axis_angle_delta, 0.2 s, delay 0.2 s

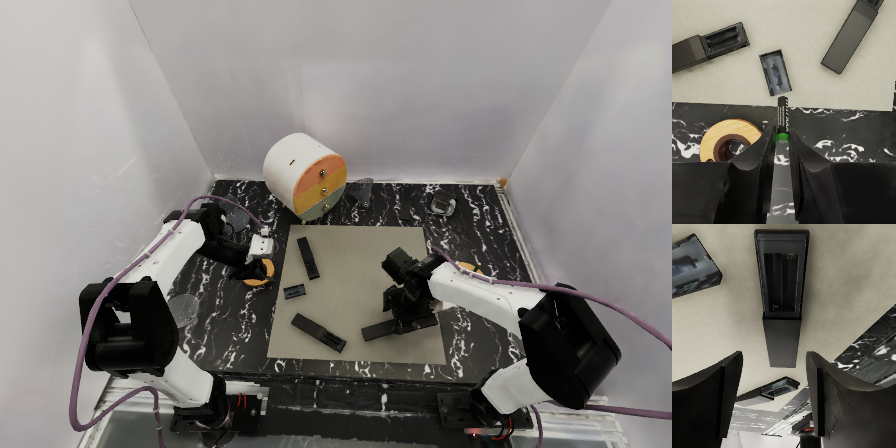R 201 -124 52, 2 1 -100, -97 -25 -3, 56. L 296 218 139, 0 -71 -71, -100 0 0, 9. Camera -81 8 817, 62 2 -78, -1 -100 -3

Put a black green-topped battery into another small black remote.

right position: -0.4 -0.1 -0.3; rotation: -0.45 0.89 0.01 1.6; gripper: 5.6
left position: 0.0 0.0 0.0; gripper: 0.0
